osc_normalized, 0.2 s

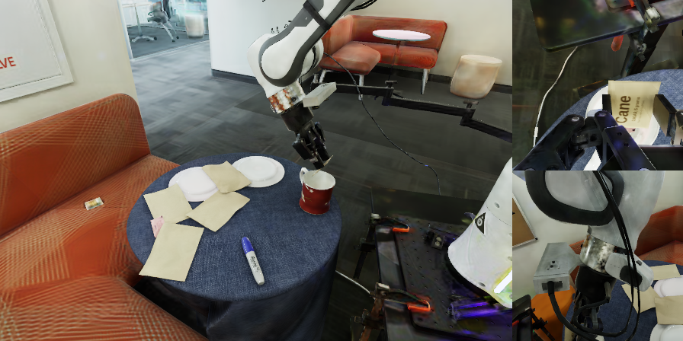R 347 -214 155, -58 17 -80, 29 96 0, 45. Camera 374 494 579, 18 -81 -56, -97 -22 2

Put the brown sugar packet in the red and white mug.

[0.001, -0.004, -0.013, 0.000, 0.000, 0.000, 0.26]
